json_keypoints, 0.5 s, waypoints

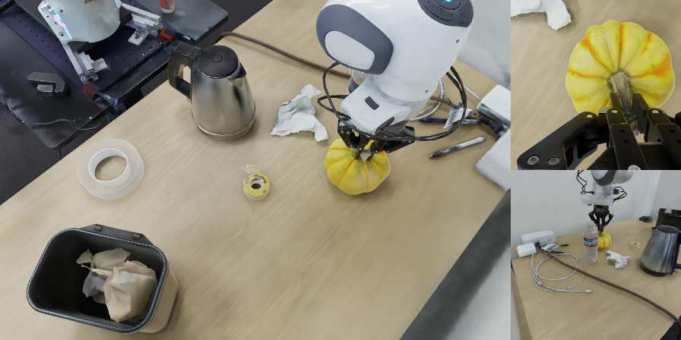R 741 93 101, -1 0 -100, 84 54 -1, 18. Camera 825 -312 743, -30 34 -89, 75 66 0
{"arm": {"points": [742.3, 93.3, 221.2, 725.1, 82.7, 101.4, 756.7, 102.9, 100.9]}}

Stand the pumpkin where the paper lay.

{"arm": {"points": [738.2, 82.5, 242.4, 728.2, 76.6, 122.6, 745.1, 87.4, 122.3]}}
